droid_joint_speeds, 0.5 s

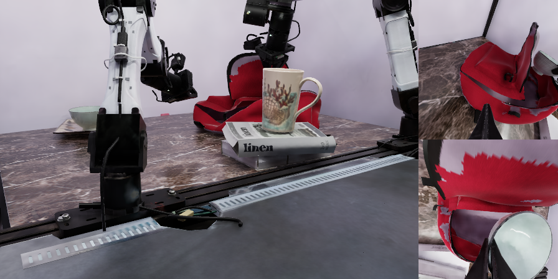R joints 52 106 100 -73 24 35, 307 -156 177, 40 -14 -90, 15 -96 22, 6. L joints -30 120 76 16 36 -7, 429 33 122, 31 -87 -37, -81 -45 38, 0. Camera -552 563 269, 83 -49 -25, -51 -86 -1

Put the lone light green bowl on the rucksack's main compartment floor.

[-0.03, 0.02, -0.38, 0.26, -0.13, -0.03, 1.00, 0.00, 0.00, 0.00, 0.00, 0.00, 0.00, 1.00]
